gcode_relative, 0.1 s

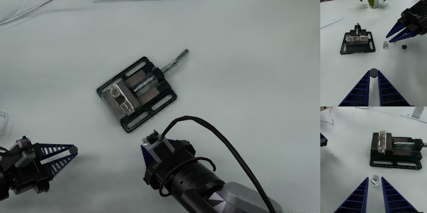R 366 38 49, 63 53 -56, 64 -77 0, 29. L 354 208 68, 39 -84 -37, -90 -44 5, 18. Camera 189 20 1012, 26 -1 -96, -5 -100 0

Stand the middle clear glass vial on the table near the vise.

T1 G91 G1 X1.8 Y0.3 Z4.0 A-3.2 B-0.1 C3.1 S44.5
T2 G91 G1 X0.0 Y0.0 Z0.0 A0.0 B0.0 C0.0 S11.8
